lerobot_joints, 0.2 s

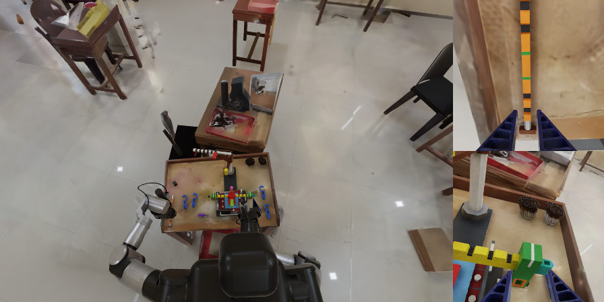R joints -18 -24 60 -126 45 87 -40, 396 -104 180, 93 -10 -36, 2 -95 32, 35. L joints -30 61 -30 -86 63 81 70, 352 375 41, 2 0 -100, -1 -100 0, 21. Camera 51 19 1338, 50 -1 -87, -4 -100 -2
{"right_j1.pos": -18.1, "right_j2.pos": -24.3, "right_j3.pos": 59.5, "right_j4.pos": -125.6, "right_j5.pos": 45.4, "right_j6.pos": 87.4, "right_j7.pos": -39.6, "right_grip.pos": 34, "left_j1.pos": -30.1, "left_j2.pos": 60.9, "left_j3.pos": -29.6, "left_j4.pos": -86.0, "left_j5.pos": 63.1, "left_j6.pos": 81.4, "left_j7.pos": 70.0, "left_grip.pos": 20}

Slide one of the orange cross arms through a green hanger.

{"right_j1.pos": -18.1, "right_j2.pos": -24.3, "right_j3.pos": 59.5, "right_j4.pos": -125.6, "right_j5.pos": 45.4, "right_j6.pos": 87.4, "right_j7.pos": -39.6, "right_grip.pos": 34, "left_j1.pos": -30.0, "left_j2.pos": 59.6, "left_j3.pos": -30.4, "left_j4.pos": -84.0, "left_j5.pos": 62.3, "left_j6.pos": 80.1, "left_j7.pos": 70.7, "left_grip.pos": 20}
